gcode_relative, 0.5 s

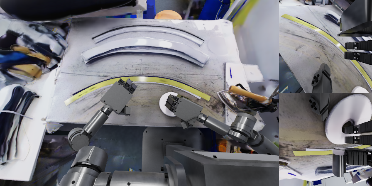R 293 49 29, 31 -22 -92, -82 -56 -14, 68, tips -59 -54 144, -77 -130 143, -54 -151 142, -6 -89 62. L 316 363 122, 6 14 -99, 99 -14 4, 62, tips -57 76 133, -69 145 128, -47 171 130, -11 105 32. Camera 124 260 747, 33 3 -94, 4 -100 -2

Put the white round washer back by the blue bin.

T1 G91 G1 X-0.3 Y1.2 Z-4.3 A0.1 B-0.1 C0.0 S50.4
T1 M100 (thumb) 0.1 -6.3 -3.4
T1 M100 (index) 3.3 5.8 -2.4
T1 M100 (middle) 6.1 11.7 -4.1
T2 G91 G1 X0.0 Y0.0 Z0.0 A0.0 B0.0 C0.0 S64.8
